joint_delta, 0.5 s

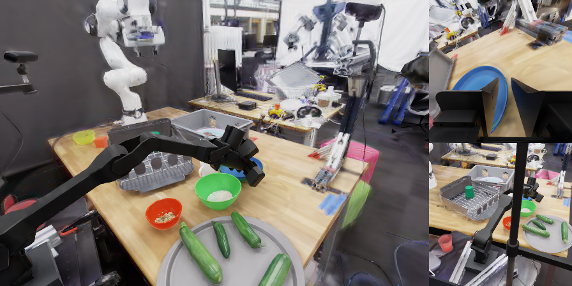R joints -13 159 131 -6 -5 15, 696 -144 74, 83 -10 -55, -29 -92 -27, 22. Camera 124 -537 511, 62 65 -44, 70 -71 -6

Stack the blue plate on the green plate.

R495426415510494497535
